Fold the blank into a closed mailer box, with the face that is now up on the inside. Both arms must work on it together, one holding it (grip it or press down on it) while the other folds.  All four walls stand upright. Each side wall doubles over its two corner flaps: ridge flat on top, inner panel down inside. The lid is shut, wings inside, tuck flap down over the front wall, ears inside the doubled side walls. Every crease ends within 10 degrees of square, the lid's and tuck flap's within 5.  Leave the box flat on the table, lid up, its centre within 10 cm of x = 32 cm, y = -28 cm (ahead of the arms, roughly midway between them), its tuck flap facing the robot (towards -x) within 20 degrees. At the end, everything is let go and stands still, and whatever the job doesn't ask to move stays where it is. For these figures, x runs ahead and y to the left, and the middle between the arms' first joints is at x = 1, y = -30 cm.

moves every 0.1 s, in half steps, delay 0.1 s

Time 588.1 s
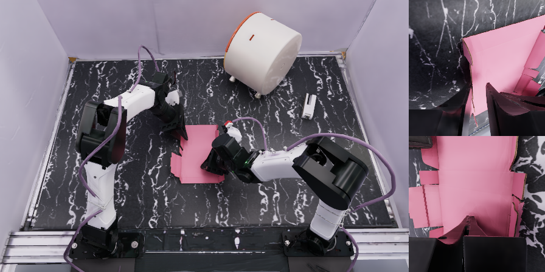C559 R497736361451568555582557502000 L480736387545589505589455501020

R512512496497502492500 L477516499499494547500
R512512496497502492500 L477514499499494547500
R514512495497502492500 L474512498499494547500
R512512496497502492500 L474512498499494547500
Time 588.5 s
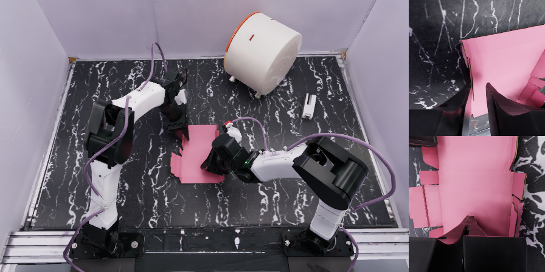C559 R497736361451568555582557502000 L481737387530595505595470501020

R512512496497502492500 L473512499500494549500
R512512496497502492500 L472512498500494549500
R512512496497502492500 L472510498500494549500
R512512496497502492500 L471508496500494549500
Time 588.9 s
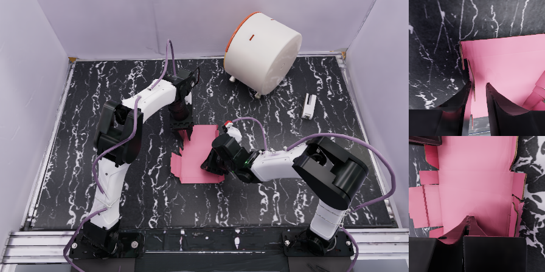C559 R497736361451568555582557502000 L482737387514599505599486501020

R512512496497502492500 L471506496500494549500
R512512496497502492500 L468506496499496552500
R512512496497502492500 L472506495500496542500
R512512496497502492500 L475506496500496532500
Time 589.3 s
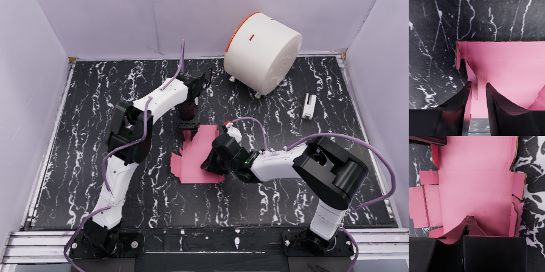C559 R497736361451568555582557502000 L483738388498600505600502501020

R512512496497502492500 L472504495500496524500
R512512496497502492500 L471500501501496519500
R512512496497502492500 L471498503503496515490
R512512496497502492500 L468500503503496515490
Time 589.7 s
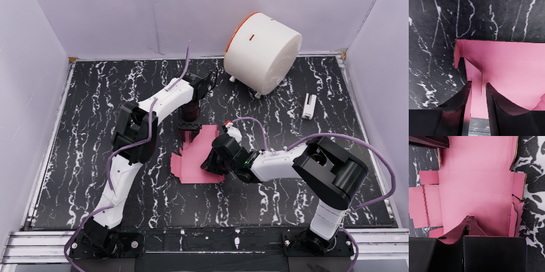C559 R497736361451568555582557502000 L483738387492600503600508501019

R512512496497502492500 L467500501503496515483
R512512496497502492500 L465500502503496515489
R514512495497502492500 L467500501503498515493
R514512495497502492500 L467500501503498515494
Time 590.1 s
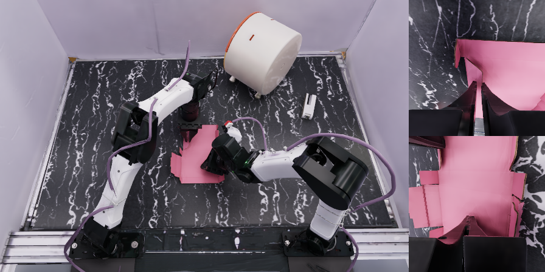C559 R497736361451568555582557502000 L483738387492600503600508502007

R512512496497502492500 L468500500503498515494
R511512495497502492500 L468502500503498515494
R511512495497500492500 L468502500503498515494
R512512496497502492500 L468502500503498515494
R512512496497502492500 L468502500503498515494
R512512496497502492500 L468502500503498515494
R512512496497502492500 L471502501503498515524
R512512496497502492500 L476502500503498515524
R512512496497502492500 L474500501503498515533
R512512496497502492500 L474500501502498513514
R512512496497502492500 L474500501502498513509
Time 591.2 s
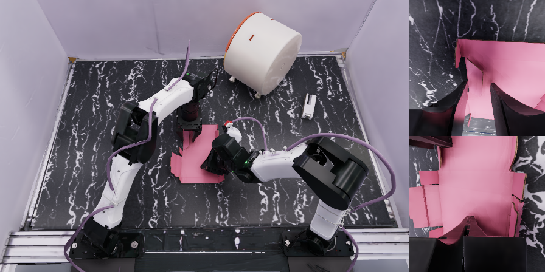C559 R497736361451568555582557502000 L483738387492600504600508502037

R512512496497502492500 L474500501502498513500
R512512496497502492500 L475502503502498513500
R512512496497502492500 L475502503502498513500
R512512496497502492500 L478502503504498512500
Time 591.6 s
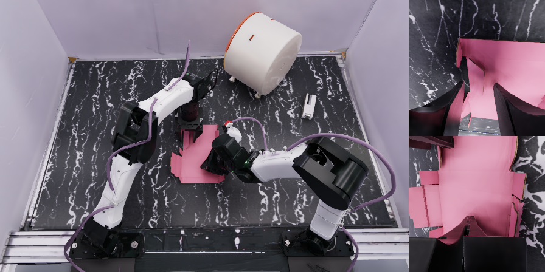C559 R497736361451568555582557502000 L482738387490599504600510502042

R512512496497502492500 L482502503501498509500
R512512496497502492500 L488502501502498506500
R512512496497502492500 L492502499
R512512496497502492500
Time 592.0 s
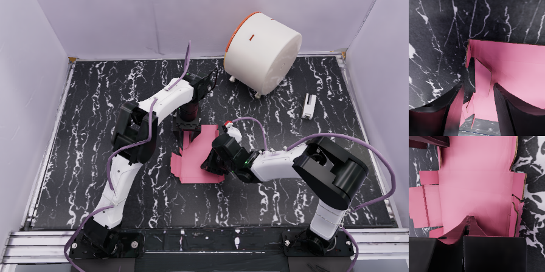C559 R497736361451568555582557502000 L480738387486599505599514502042

R512512496497502492500 L500502497
R512512496497502492500 L500502497
R512512496497502492500 L500502497
R512512496497502492500 L500502497
R514512495497502492500 L500502497
R514512495497502492500 L500502497
R511512495497502492500 L500502497
R511512495497502492500
R512512496497502492500
R514512495497502492500
R514512495497502492500 L500504497499502498500
R512512496497502492500 L500506500
R512512496497502492500 L496504501
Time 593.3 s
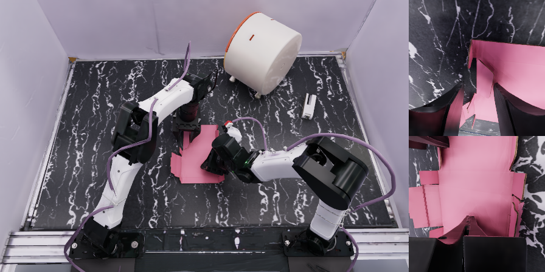C559 R497736361451568555582557502000 L480738387485599505599515503042

R512512496497502492500 L492502503
R512512496497502492500 L491502501
R514512495497502492500 L490500502
R512512496497502492500 L487496502
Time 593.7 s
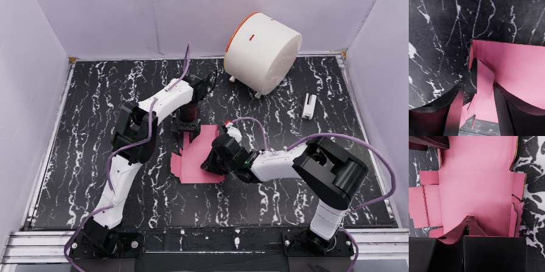C559 R497736361451568555582557502000 L479738387485599504599514503042

R512512496497502492500 L485492503
R512512496497502492500 L482488503
R512512496497502492500 L478484503
R512512496497502492500 L472482502
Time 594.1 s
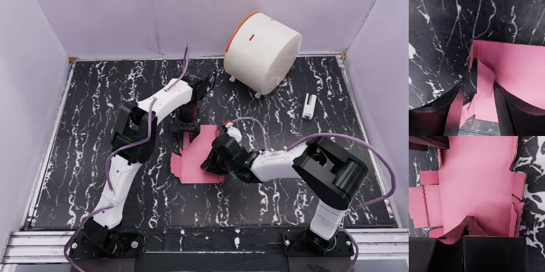C559 R497736361451568555582557502000 L479738386486599504599513503042

R512512496497502492500 L470480502
R512512496497502492500 L469480505501506502500
R512512496497502492500 L472480505504506502500
R512512496497502492500 L477480506504506502500
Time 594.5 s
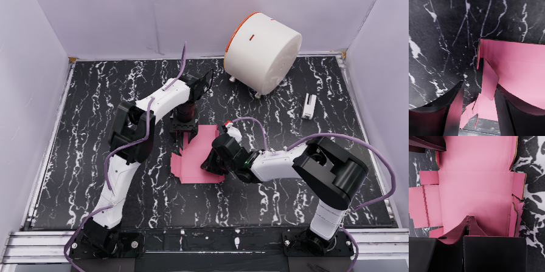C559 R497736361451568555582557502000 L477738386487599502599513503042

R512512496497502492500 L480480507504504502500
R512512496497502492500 L485480510506504501500
R512512496497502492500 L487480509506504501500
R512512496497502492500 L489480508506504501500
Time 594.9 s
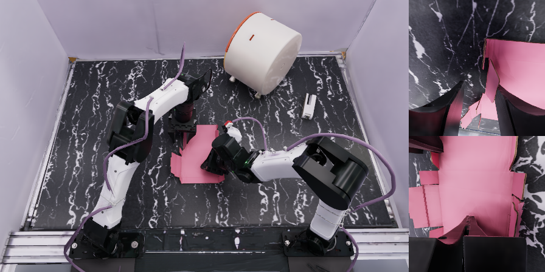C559 R497736361451568555582557502000 L476738386486599502599514502042

R512512496497502492500 L490480510506504501500
R512512496497502492500 L490480510506502501500
R512512496497502492500 L491482509506502501500
R514512495497502492500 L497482507
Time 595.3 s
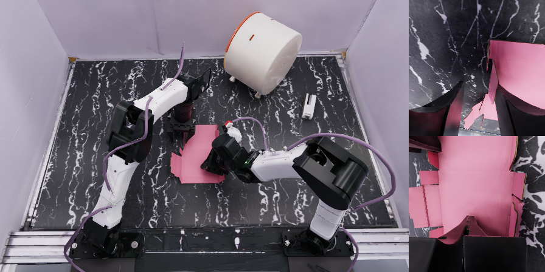C559 R497736361451568555582557502000 L475738386485599502599515501042

R514512495497502492500 L502484503
R514512495497502492500 L506490501
R512512496497502492500 L506498498
R512512496497502492500 L506502498
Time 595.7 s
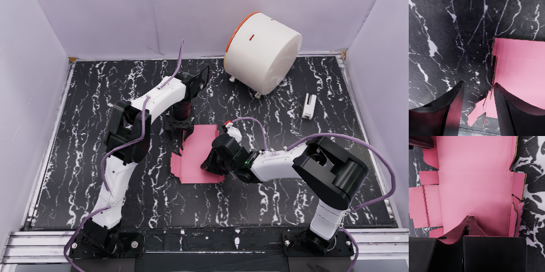C559 R497736361451568555582557502000 L474736387485599505599515501042

R512512496497502492500 L506502498
R511512495497502492500 L504502499
R514512495497502492500 L503502500
R512512496497502492500 L503502500
R514512495497502492500 L503502500
R512512496497502492500 L503502500
R512512496497502492500
R512512496497502492500
R512512496497502492500
R512512496497502492500
R514512495497502492500
R512512496497502492500
R512512496497502492500 L507498500
R514512495497502492500 L513494501
R514512495497502492500 L516464501500500497488
R512512496497502492500 L520438501499500498488
R512512496497502492500 L517436496497500500491
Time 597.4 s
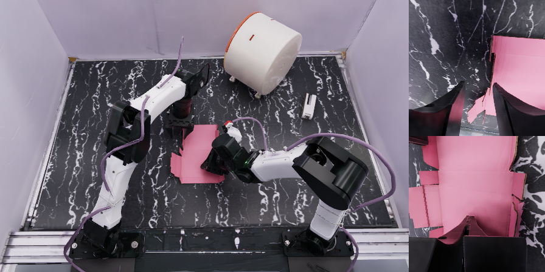C559 R497736361451568555582557502000 L475732388486599506599514501035

R514482495497502492500 L516458477500500493493
R514452495497502492500 L512494455501500487494
R517424496497502492500 L513510442503500481495
R508422501 L523494467511498478500
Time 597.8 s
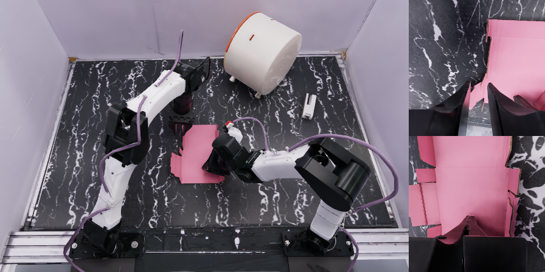C559 R499736360454571553584554500000 L476727384488599505599512501025

R495394511505500504500 L541480481526498464494
R479362522513500515500 L548482478531498457494
R469364532518502522500 L537496476524500464500
R457370540521502527500 L537492496518500473500
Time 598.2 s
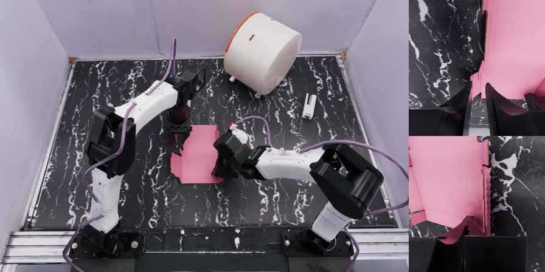C559 R506734354463581546590543497000 L477726376499599511600501502019

R452392543522502528500 L546492502523500467494
R452408543521502527500 L544502479524500461494
R468400545528504515514 L544500452528500453491
R485392545533504502510 L553482453535500446495
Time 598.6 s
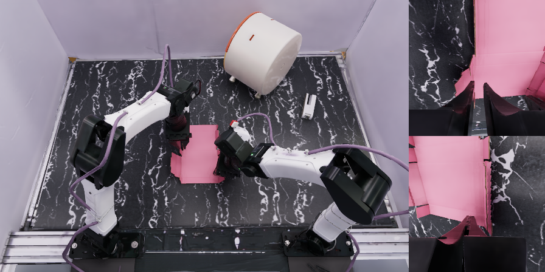C559 R507731353464582545591542496000 L479727372511598517599489501012

R507392541538504488519 L565474467541500440489
R526404531537506476509 L567478470540500438494
R525426519535504470515 L556484490528500453500
R518440515533504470509 L546486507520500466500
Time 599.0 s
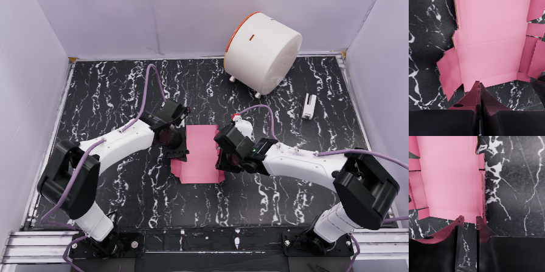C559 R512724356475581553595530499020 L483725361531590531595468498000

R507446517532502473514 L543510526514500478500
R500448522530504479509 L532540521510500486500
R494450523529504485506 L524562513505502489500
R492456523527504486509 L517570507503502493500
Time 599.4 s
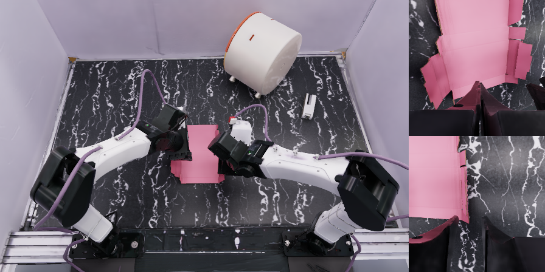C559 R517723354490581558599511502035 L487726363539584537591459497000

R489460522526504489509 L517560507503502493500
R483458521526502492507 L519546509504502492500
R480458524524502496500 L519536509504502492500
R476456524521502502500 L515534507504502492500
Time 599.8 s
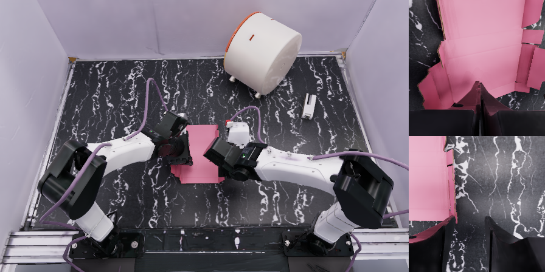C559 R520723353501578562600497502044 L487733363539585536591459497000

R469456526519504509500 L511534502503502493500
R467456526518502515500 L509534499501502494500
R462458526517502517500 L506534498
R461458525517502517500 L506532498
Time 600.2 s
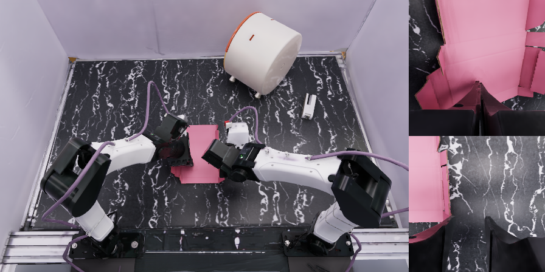C559 R522722353505577563600492502044 L487736363540584537591459496000

R463462524516502516500 L506528498
R468468517513502515500 L507522500
R481482511508502511500 L507518500
R492492506503502508500 L507518500
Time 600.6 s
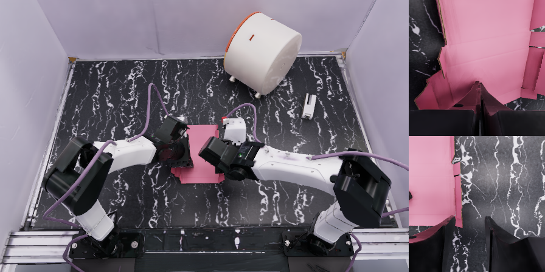C559 R518718356501573568600496502044 L487737363540584537591458496000

R497496502 L506518498
L506518498
L505516497
L502514496
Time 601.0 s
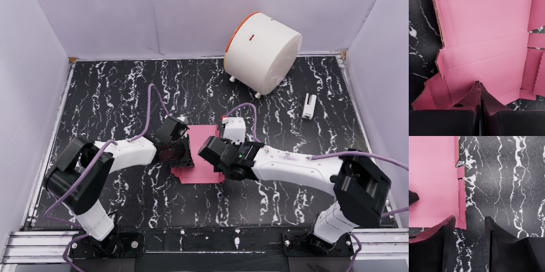C559 R517718356500572569600498502044 L488738363542583538590457495000

L498514497
R503502498 L495514493
R503504498 L493516493
R502504496 L491514491496500505500
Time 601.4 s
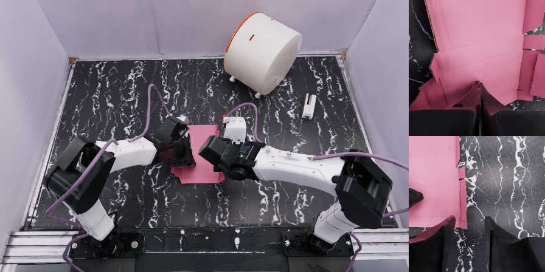C559 R516717356499572569600500501044 L489738364544581539589455494000

R502504496 L490514492496500505500
R502504496 L490514492496498505500
R502504496 L490514492496498505500
R502504496 L491514491496498505500
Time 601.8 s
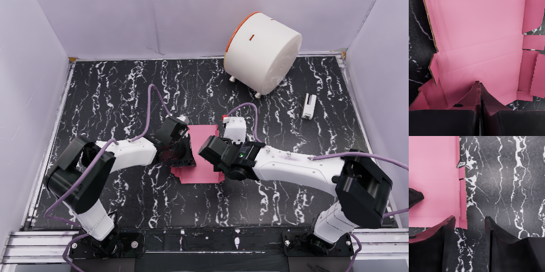C559 R516717356499572569600500501044 L489738364544581539589454494000

R502504496 L489514491495498506500
R502504496 L489514491495500506500
R503504498 L489514491495500506500
R503504498 L489514491495500506500
R503504498 L490514490495500506500
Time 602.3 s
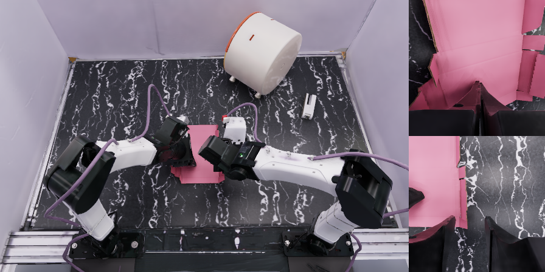C559 R516717356499572569600500501044 L489738364544581539589454494000

R503504498 L490514490495500506500
R503504498 L490514490495500506500
R503504498 L489514491495500506500
R503504498 L489514491495498506500
R504504499 L490514490495500506500
R504502499 L490514490495500506500
R490516482508500504505 L489514491495500506500
R475530464517500510505 L489514491495498506500
R462542453523502516508 L490514490495500506500
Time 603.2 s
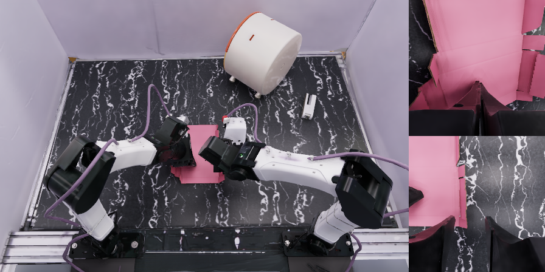C559 R517719355499573569600500502046 L489738364544581539589454494000

R451534458529504521505 L490514490495500506500
R457516484528508522500 L489514491495500506500
R472506505523512518500 L489514491495498506500
R484502516517512510500 L489514491495500506500
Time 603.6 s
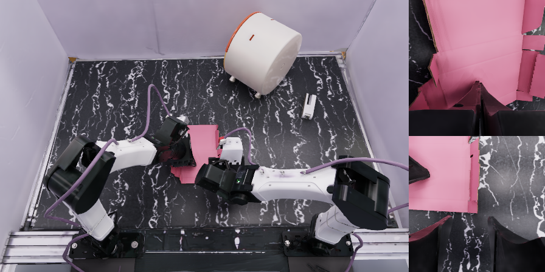C559 R512724346492567574600506505052 L489738364544581539589454494000

R490516517513510505500 L490514490495500506500
R494532512510506500500 L489514491495500506500
R494542509507504500500 L490514490495500506500
R495540506507502500500 L490514490495500506500
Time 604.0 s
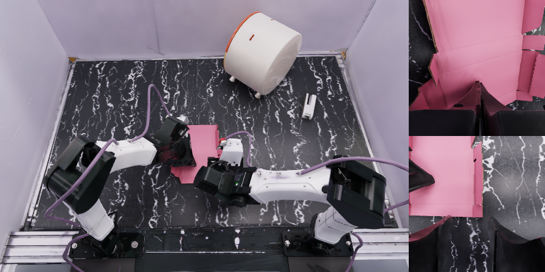C559 R511726347493564576600509502052 L489738364544581539589454494000

R490530507508502501500 L490514490495500506500
R489524508508502501500 L490514490495500506500
R489522508508502501500 L489514491495498506500
R493524507507502500500 L489514491495500506500
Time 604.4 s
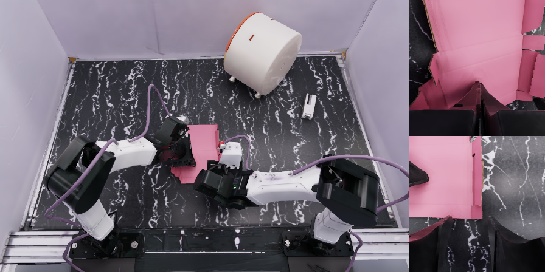C559 R510730347492564576600509502052 L489738364544581539589454494000

R496526508507504500500 L489514491495500506500
R497524507506502498500 L489514491495500506500
R497518507506502498500 L490514490495500506500
R497512507507502500500 L490514490495500506500
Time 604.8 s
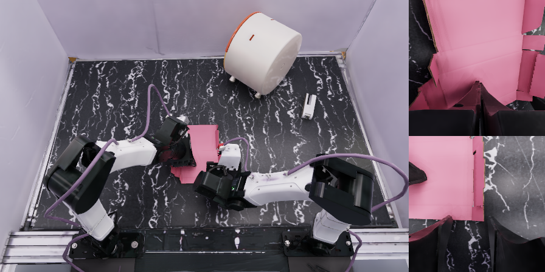C559 R510733347492564576599510502052 L489738364544581539589454494000

R497508507507502500500 L490514490495500506500
R499508506506502498500 L490514490495500506500
R501508504507502495500 L490514490495500506500
R501508504507502495500 L489514491495500506500
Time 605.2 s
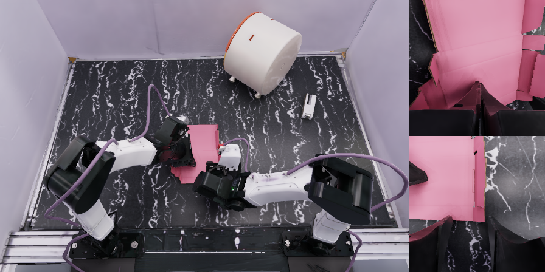C559 R509733347492564577599511502052 L489738364544581539589454494000

R501508504505502497500 L489514491495498506500
R498502504 L489514491495500506500
R498498504 L490514490495500506500
L490514490495500506500
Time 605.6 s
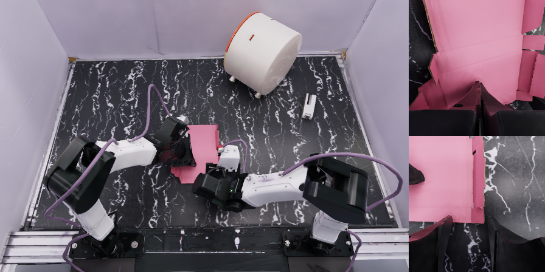C559 R509734348493562578600509502052 L489738364544581539589454494000

L490514490495500506500
L490514490495500506500
L489514491495498506500
R500500497500500500485 L489514491495498506500
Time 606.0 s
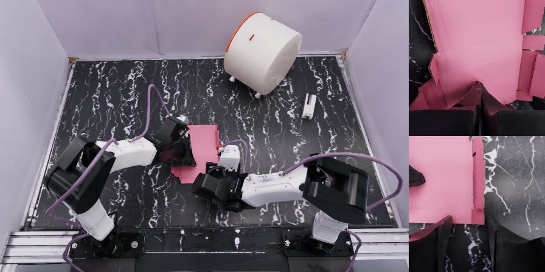C559 R509734348494562578600509501052 L489738364544581539589454494000

R500500497500500500485 L489514491495498506500
R502496496500500500475 L489514491495500506500
R503492498500500500486 L489514491495500506500
R504488499500500500476 L489514491495500506500
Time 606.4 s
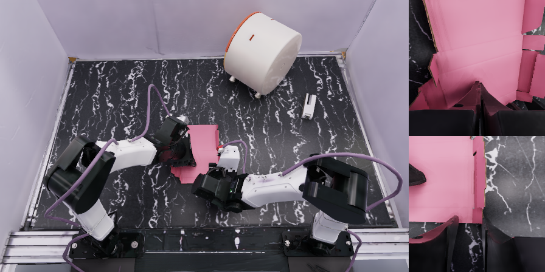C559 R509734348493562578600509501030 L489738364544581539589454494000

R504486499500500500484 L490514490495500506500
R504486499500500500479 L490514490495500506500
R504486499500500500489 L490514490495500506500
R504484499 L489514491495500506500
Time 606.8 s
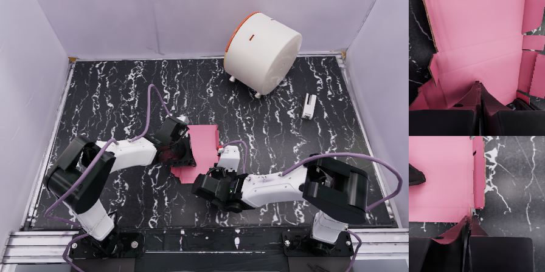C559 R509734348493562578600509501003 L490738364544581539589454494000

R503484500 L489514491495500506500
R503486500 L489514491496498508500
R500486500 L489516491496498508500
R498490501 L487516492496498508500
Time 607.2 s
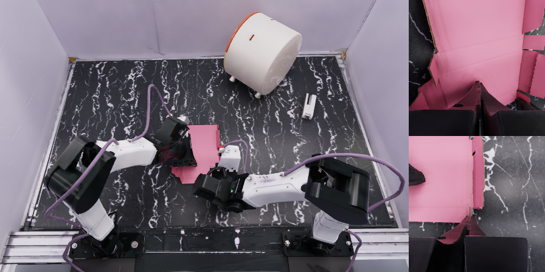C559 R510733347494562578600508501001 L490738364546580538588453494000

R497492502 L484516491497498509500
R495494503 L483516493497498509500
R494496502 L483516493497498509500
R494496502 L483518493497498509500
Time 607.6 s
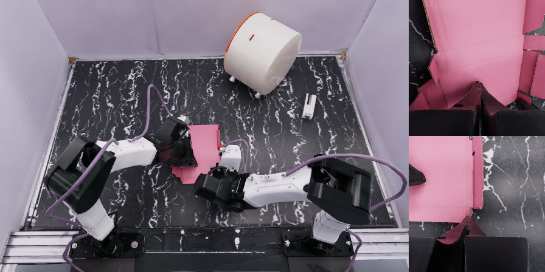C559 R510733347494562578600508501001 L491737364546580538588452494000

R494496502 L483518493497498509500
R494496502 L483516493497498509500
R494496502 L483518493497498509500
R494496502 L483518493497498509500
R494496502 L483518493497498509500
R494496502 L483518493497498509500
R494496502 L483518493497498509500
R494496502 L483518493497498509500
R494496502 L483518493497498509500
R494496502 L483518493497498509500
R494498502 L483518493498498511500
R494498502 L483518493497498509500
R494498502 L483518493497498509500
R496504501 L483518493497498509500
R496512501 L483518493497498509500
R496514498490500502500 L483518493497498509500
R495518496477500502500 L483518493497498509500
R495516496465500502500 L483518493498498511500
R493510497458500500500 L483516493497498509500
R496506498456498499500 L483514493497498509500
R496506498454498498500 L483514493497498509500
